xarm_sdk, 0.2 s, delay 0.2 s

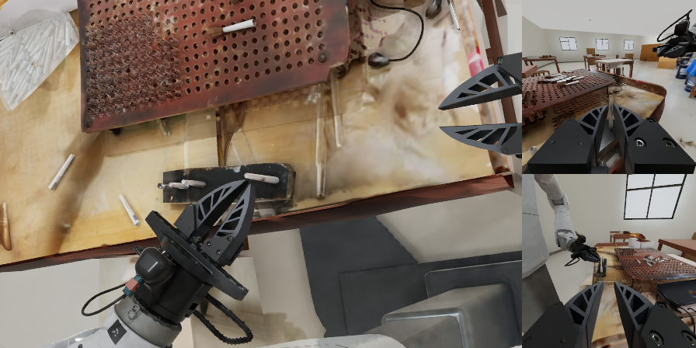R 225 -146 141, 12 97 -21, 99 -12 -1, 17. L 209 108 78, 71 -67 -21, -68 -73 0, 17. Camera 110 -236 709, 16 45 -88, -13 -88 -47
right.set_servo_cartesian([225.1, -145.6, 141.2, -178.4, -77.9, 81.3])
right.set_gripper_position(164)
left.set_servo_cartesian([208.5, 107.6, 78.0, -179.4, -77.7, -43.8])
left.set_gripper_position(163)

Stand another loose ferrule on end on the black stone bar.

right.set_servo_cartesian([225.3, -146.0, 141.0, -178.5, -77.9, 81.4])
right.set_gripper_position(170)
left.set_servo_cartesian([200.3, 138.0, 110.1, -180.8, -72.2, -42.7])
left.set_gripper_position(251)
